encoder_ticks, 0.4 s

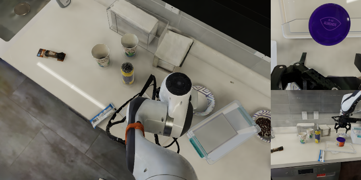R joints -4 5 9 -131 -6 141 40, 546 41 125, 8 -4 -100, 52 86 1, 88. Camera 298 95 959, 31 11 -94, 35 -94 1
2002,2107,2152,563,1982,3652,2501,88

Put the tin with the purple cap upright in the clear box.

2005,2128,2154,566,1968,3668,2484,88
